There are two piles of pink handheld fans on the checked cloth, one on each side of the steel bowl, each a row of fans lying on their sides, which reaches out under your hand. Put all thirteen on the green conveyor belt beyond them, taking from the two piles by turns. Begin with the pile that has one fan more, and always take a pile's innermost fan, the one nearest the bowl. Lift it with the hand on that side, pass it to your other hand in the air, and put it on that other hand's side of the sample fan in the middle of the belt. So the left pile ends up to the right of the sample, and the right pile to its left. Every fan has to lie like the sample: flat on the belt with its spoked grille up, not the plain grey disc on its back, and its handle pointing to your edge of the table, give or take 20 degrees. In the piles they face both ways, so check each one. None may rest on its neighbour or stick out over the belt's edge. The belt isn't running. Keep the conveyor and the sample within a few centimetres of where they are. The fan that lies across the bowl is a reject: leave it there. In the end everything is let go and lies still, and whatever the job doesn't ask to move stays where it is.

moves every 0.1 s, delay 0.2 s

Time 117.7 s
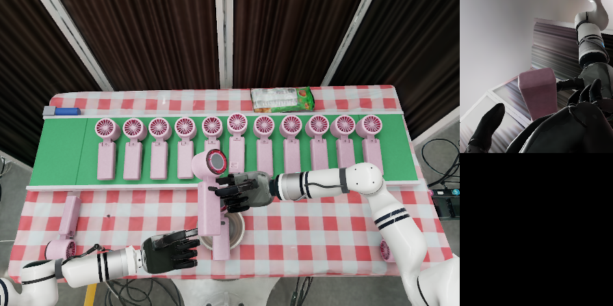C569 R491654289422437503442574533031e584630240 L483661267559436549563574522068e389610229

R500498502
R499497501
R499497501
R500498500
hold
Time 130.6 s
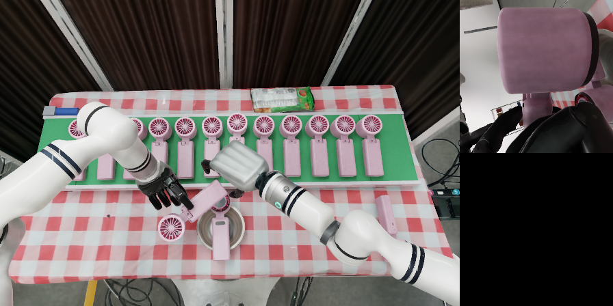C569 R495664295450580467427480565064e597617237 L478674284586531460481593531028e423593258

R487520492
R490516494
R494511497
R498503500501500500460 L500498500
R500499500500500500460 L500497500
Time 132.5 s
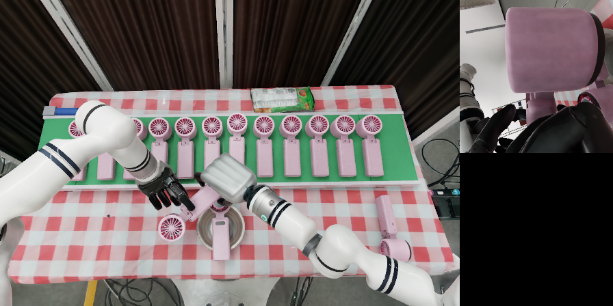C569 R491672292449580469427480566046e594625235 L478672284586530459482593531045e423592258

R544492509482513495490 L477494510
R558492515482519493490 L487498506
R563492515482523493490 L494501503
R565494516484526494490e506441498 L497502501
R566495517486528495490e502449496 L497502500
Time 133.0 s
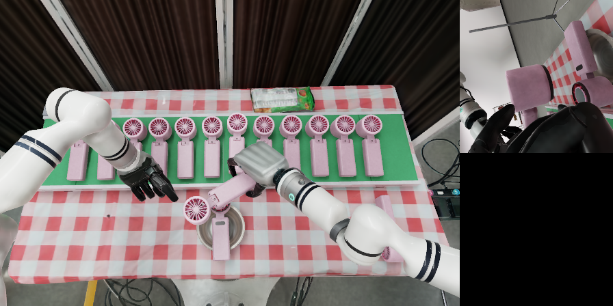C569 R511669297447575461444504583046e600604239 L469669288587530461482593531046e422592258

R567499518489529495490 L497502500
R567500519491531496490 L497502501
R566503517494532497490 L498501501
R566504518496533497490
R566507517499533497490
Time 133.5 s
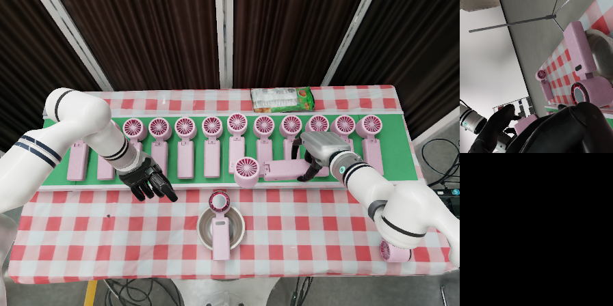C569 R544667306435572476492525596046e602586237 L468670288587530461482593531046e422592258

R566508517501534497490
R566511514503534497490
R565512514504534498490
R565515511505534497490
R564516510507534497490
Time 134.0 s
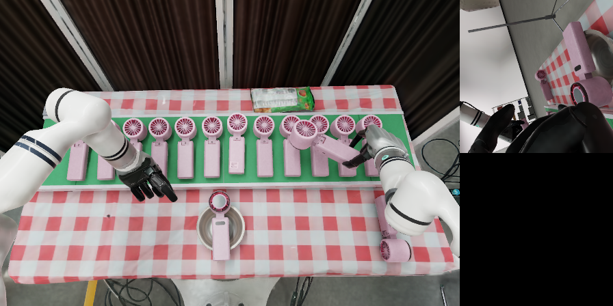C569 R577671315435574517549524584046e603589237 L468670288587530461481593531046e421592258

R562518508508534497490
R561519507509534497490
R557520505509533496490
R553520503509531495490
R540519502508524496490
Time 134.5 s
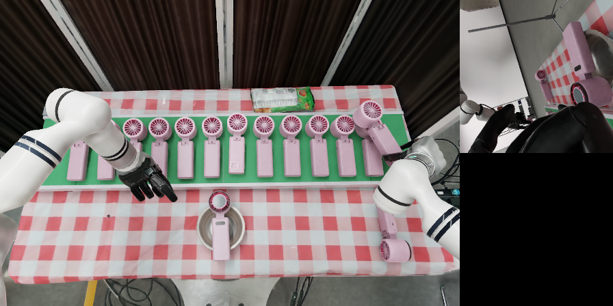C569 R608679320462569561590512542046e598602241 L468670288587530461481593531046e421592258

R529518500506518497490
R515521501503509498490
R505524502501503499490
R500528502
R500529501
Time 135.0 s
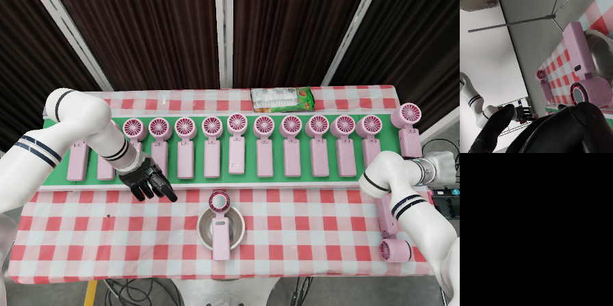C569 R624690320488564576599505511046e587615246 L468670288587530461481593531046e421592258

R500526501
R499522501
R500514502
R500509501
R500501502501500499516
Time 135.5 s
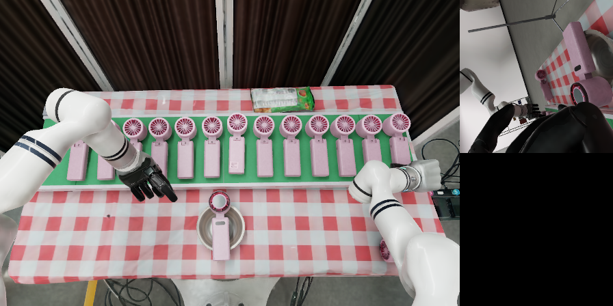C569 R624703321488563576599505511046e578624247 L468670288587530461481593531046e421592258

R500497501500500500516
R500497501500500500512
R502498499
R501500498
R501500498
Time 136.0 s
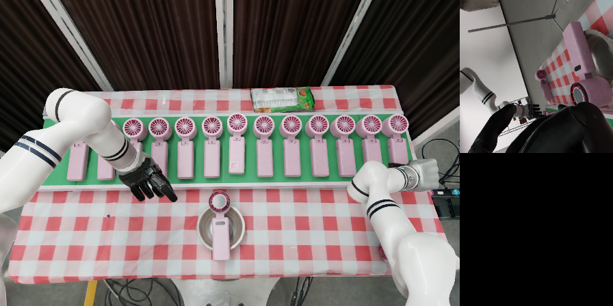C569 R624704321488563577599505511050e576625247 L468670288587530461481593531046e421592258

hold
R502500499
hold
hold
R498501500
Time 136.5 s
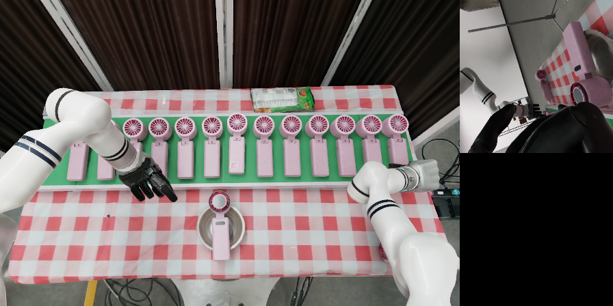C569 R625703321489563577599505510051e576625247 L468670288587530461481593531046e421592258

hold
hold
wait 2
R500491500
R500482500
R502472492498500499500
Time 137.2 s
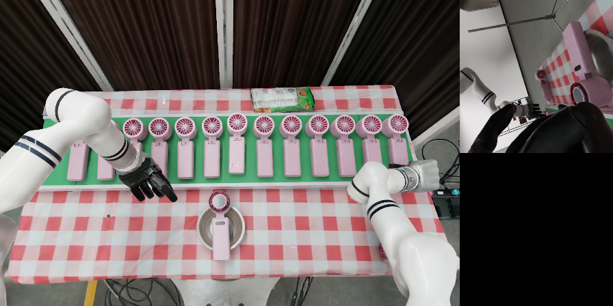C569 R624703321488563577599505511051e577624247 L468670288587530461481593531046e421592258

R500470484497501498500
R495482465493502496491
R489497450489501495491
R486508437485501494500
R486510433484502493500
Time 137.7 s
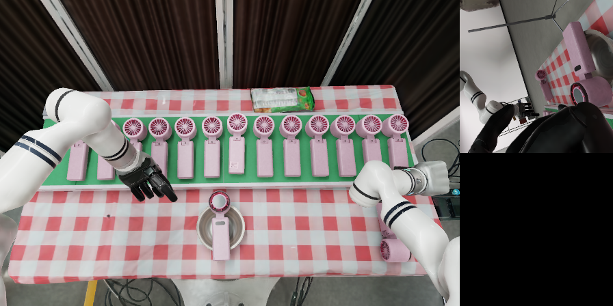C569 R620694309491571570599502511049e588617245 L468670288587530461481593531046e421592258

R485511435485502494500
R484511440486502496500
R490507458490501497500
R494504473493501498500
R498502488497501499500
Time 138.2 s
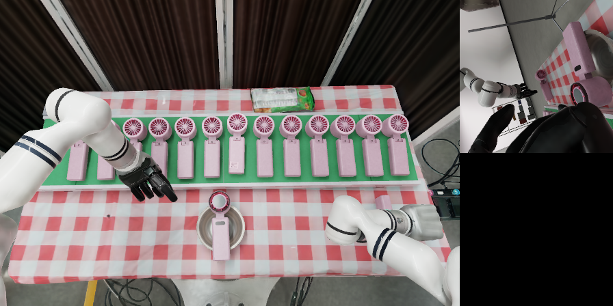C569 R612699280499586551600496509048e591620242 L468670288587530461481593531046e421592258

R500501495
hold
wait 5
R500508500
R500516500
R499526500
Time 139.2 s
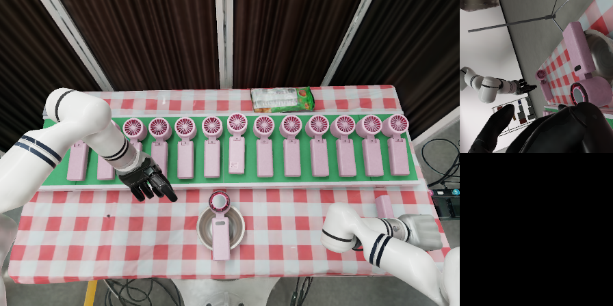C569 R612699277501587549600495508048e590622241 L468670288587530461481593531046e421592258

R499530501
R499524500
R499516500
R500505501500499500464
R499500501500499500464
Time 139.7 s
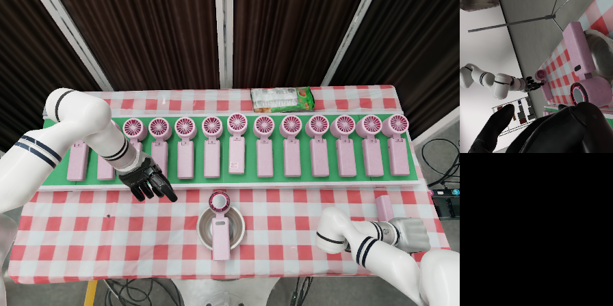C569 R612711276501587549600495507048e586628241 L468670288587530461481593531046e421592257

R500498501500500500486 L501501501503501500524
R501499500500500499486 L503501503506501500524
R501490500500500499486 L508502506513503499514
R501480501 L511503509520505498500
R500467502500500500490 L515502511527510499500
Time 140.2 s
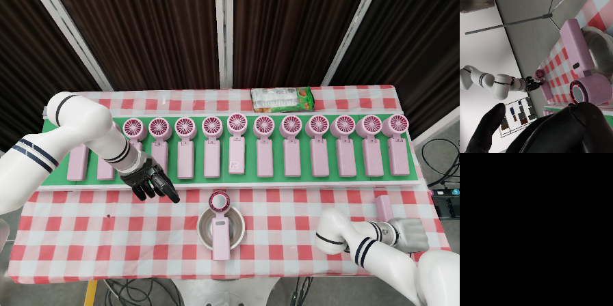C569 R612711276500587549600495508027e586627241 L470670289586533462482591537067e419590256

R498459502500499501490 L515502513531514501500
R485463505497496506490 L517500511532518503500
R473470507494493511490 L515499510531520505500
R453482510491488519490 L517497508529522507500e499501500
R443490511489485523490 L518496506528523507500e501510502
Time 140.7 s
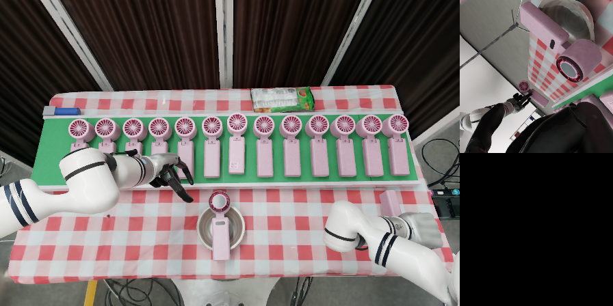C569 R608695277493589545599502512028e592617242 L478671293578552465493563577068e410584251

R434493512489483525490e501475507 L521496504527524507500
R433491512489483525490e498479507 L520497503527525507500
R432488510488483525490 L524495501527525506500
R433486509489483525490 L525494499526524505500
R432484508490483525490 L528492497526524503500
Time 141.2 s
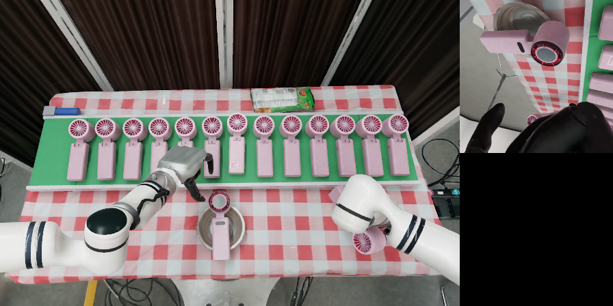C569 R578690280449584517583544533028e594606245 L488669296556577469526520595068e410589252

R432483507491484525490 L528492496526524501500
R431481506492485525490 L527492493524522499500
R431479505492485525490 L525492492521520498500
R436478505494487524490 L517495493514513497500
R440479505495489522490 L510497496508508498500
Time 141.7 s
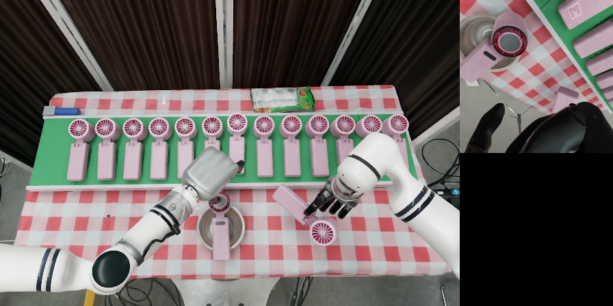C569 R546682283418555482544579542028e588604249 L501664294544589487561481577068e407603249

R457485504497492516490 L505499498503503499500e499504498
R471489503499496510490 L502499499
R488495501500498504490
R494498501
R497499500
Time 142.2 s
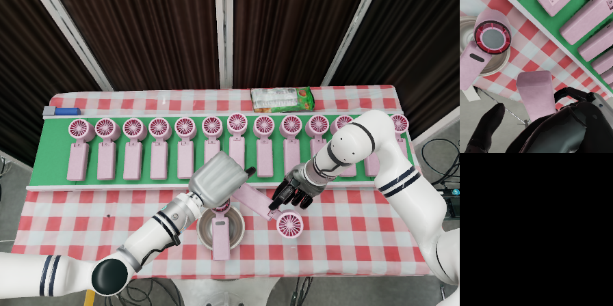C569 R525675284411530466515590541028e581606253 L505663293545589492568472568068e404609246

R497499500
R497499500
R497499501
R498499501
hold
hold
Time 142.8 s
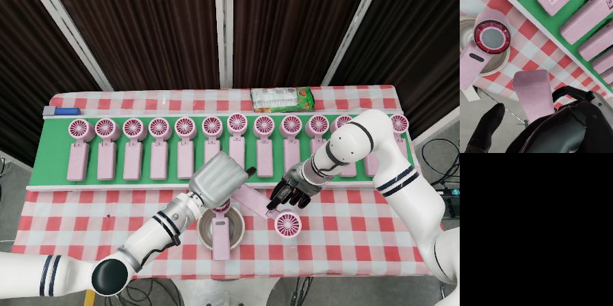C569 R524674284411529466514590541028e580606253 L505663293545589492568472568068e405610246

hold
L503507500
L506514499
L510521497
L512524497
L510519497
L507513497
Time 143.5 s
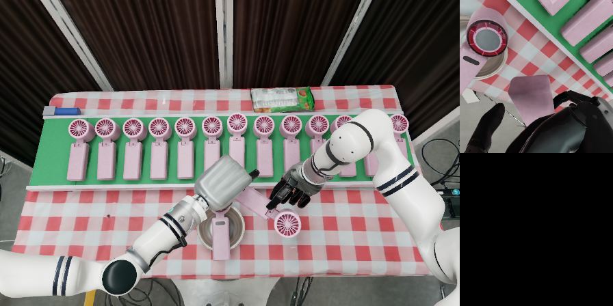C569 R524674284411529466513590541028e580606253 L507669293545589492568472568068e407614246

R499499500 L503505499500500499460
R499497500 L501500499500500499460
R500498500 L500499500500500500479
R499498499 L500499500500500500485
L500499500500500500485
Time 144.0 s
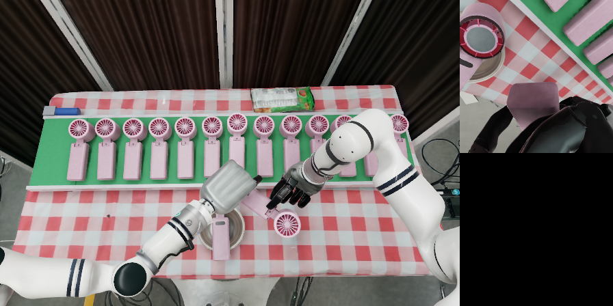C569 R524674285411529466514590541028e580605253 L510673292545589492568471568046e409619246

L500499500500500500485
hold
R501499500499500501527
R502498500499500501527
R513495504500501500517 L493500502498498501490
R525494509500501499505 L486498504495497501490
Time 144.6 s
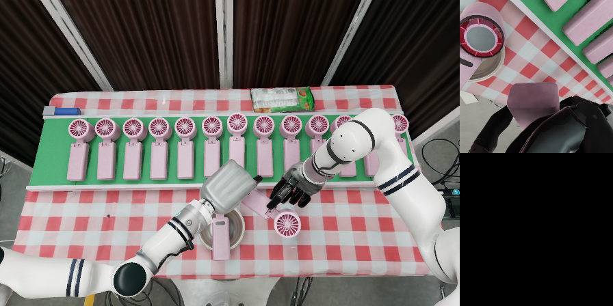C569 R524673284410528465513590541035e580605253 L510673292545589492568472568046e409618246

R529495511 L467496510491492502490
R524495508 L452495514487487504490
R514497504 L438495518485482504490
R507500502 L433494519485479503490
R503502500 L431497520487476503490
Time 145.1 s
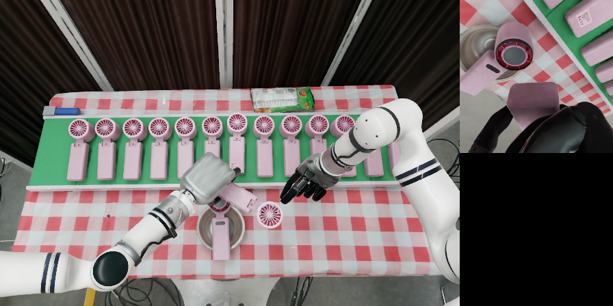C569 R533670288410528466513590541044e582603252 L492672296544588483556488582046e403604246

R502502500 L432498519489474502490e492458493
R502502500 L432499518491473501490e494466492
R502501500 L431500519493472501490
R502501500 L431502518494470500490
R502501500 L431503517496469499490
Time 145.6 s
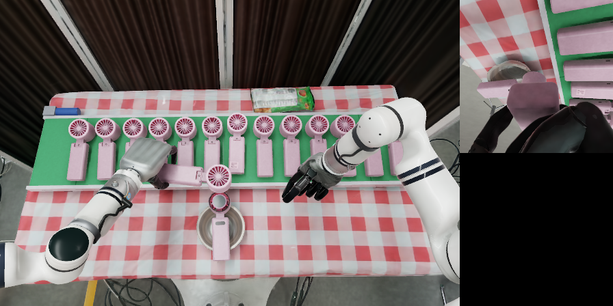C569 R533670288410528466513591541044e582603252 L461671304549586485519506598046e398587242

L432504516498468499490
L432506515499467499490
L434507513500467498490
L436510510501467498490
L436512508502466499490
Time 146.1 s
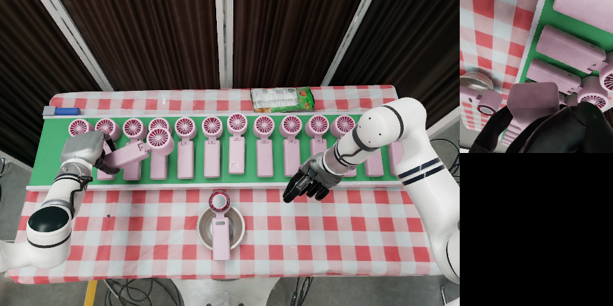C569 R534670288410528466513590541044e582603252 L423674313552584513459511590046e396586241

L437513507503465499490e507515509
L439514504504465499490e509519511
L441515503504466500490
L444517500505467501490
L448517500505468501490
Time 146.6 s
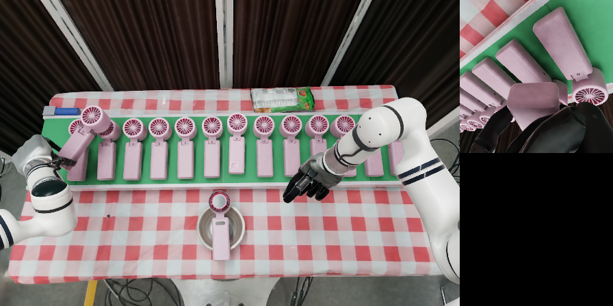C569 R534670288410528466513590541044e582603252 L393679317537582544417508555046e399593244

L463517498503475501490
L474516498502481501490
L489522499501491501490
L497526500501497500490
L502530500
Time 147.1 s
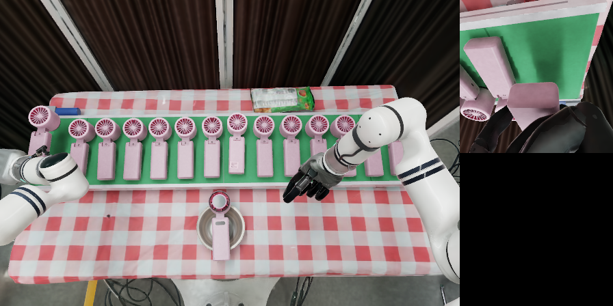C569 R534670288410528466513590541044e582603252 L372687316511579561401504514046e407606249

L500530500
L501528500
L502525501
L501516501
L501510500
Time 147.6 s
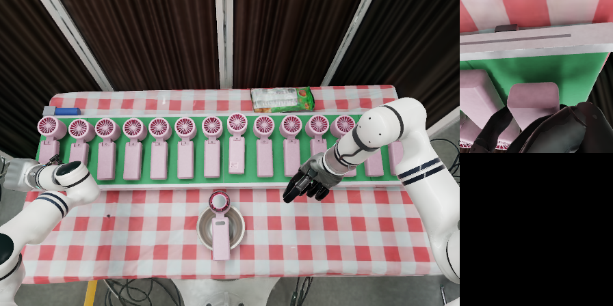C569 R534670288410528466513590541044e582603252 L371702316511578562401504512046e414617250

L500502500500500501518
L500498500499500501518
L500498500499500501513
hold
hold
